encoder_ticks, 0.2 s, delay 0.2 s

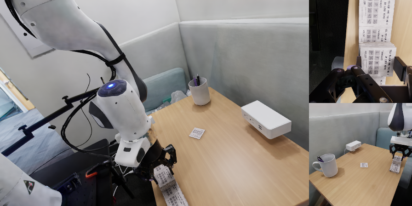R joints 13 30 -3 -148 75 181 24, 348 -20 50, -1 -1 -100, 100 1 -1, 54. Camera 379 -370 503, 11 87 -49, 87 -32 -37
2200,2390,2019,363,2905,4102,2320,54

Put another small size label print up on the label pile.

2200,2385,2018,359,2904,4097,2323,38
